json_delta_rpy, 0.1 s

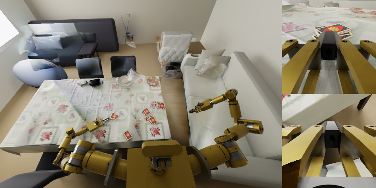R 430 -441 182, 12 47 -88, 88 -47 -13, 0. L 476 446 16, 56 -80 -21, -82 -57 1, 0. Camera -111 80 1201, 62 -2 -79, -4 -100 -1

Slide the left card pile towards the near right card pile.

{"left": {"position": {"x": 0.1, "y": -0.3, "z": 0.4}}}
